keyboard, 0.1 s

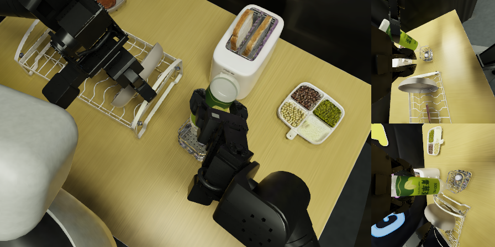R 69 672 300, 2 63 78, -94 -25 22, 61. L -83 682 308, 31 95 -5, -65 25 72, 14. Camera 945, 0 94 33, 100 0 0

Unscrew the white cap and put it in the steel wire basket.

R> a1 f1 q1 l1 x40 L> x1
